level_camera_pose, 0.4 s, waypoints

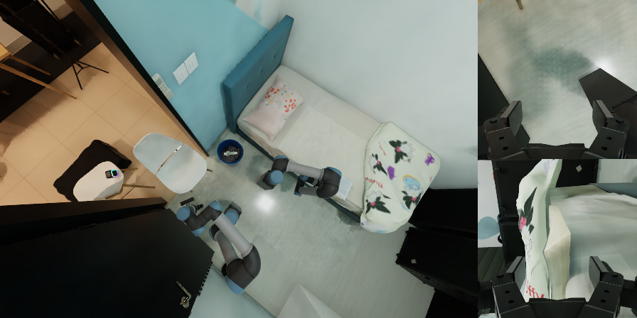R 908 1498 46, 91 10 -41, -9 100 4, 60. L -321 1207 -115, 0 100 0, 92 0 40, 66. Camera 1964, 1 97 22, 100 -1 0
R727875262591510459491600504060 L420802221500600500592500540066

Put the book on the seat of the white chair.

R736876258591507459494600503020
